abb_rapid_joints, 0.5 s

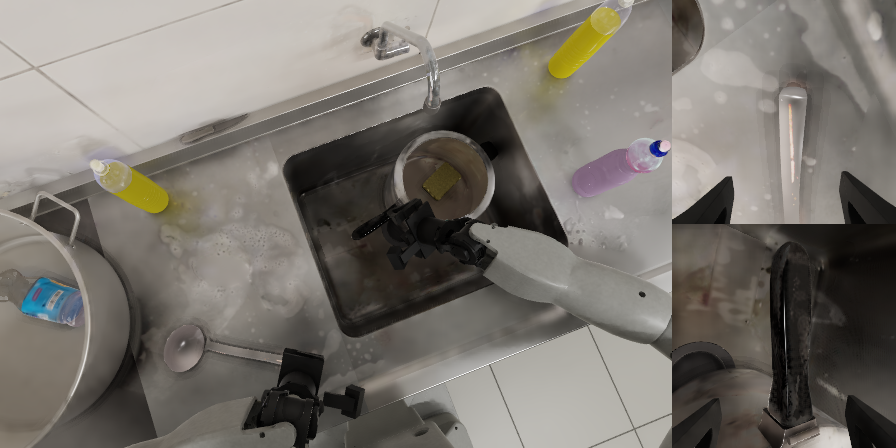R joints -16 -61 45 115 19 -19 42, 496 -188 227, 44 39 -81, 82 20 54, 69. L joints 59 55 -77 -145 -32 54 96, 290 99 385, 9 -6 -99, -85 52 -11, 58. Camera 400 1 1197, 15 -6 -99, -34 -94 0
T_ROB_R: MoveAbsJ [-16.3,-60.8,45.1,115.3,19.4,-19.4,41.5], vmax, fine, tool0;
T_ROB_R: g_MoveTo 68.5;
T_ROB_L: MoveAbsJ [58.9,54.7,-77.4,-144.5,-31.8,54.1,95.8], vmax, fine, tool0;
T_ROB_L: g_MoveTo 58.1;

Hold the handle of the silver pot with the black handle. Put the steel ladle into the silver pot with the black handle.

T_ROB_R: MoveAbsJ [-16.8,-57.9,45.9,112.3,20.8,-18.5,40.8], vmax, fine, tool0;
T_ROB_R: g_MoveTo 59.8;
T_ROB_L: MoveAbsJ [56.0,55.0,-78.5,-143.1,-32.8,53.8,93.2], vmax, fine, tool0;
T_ROB_L: g_MoveTo 50.4;
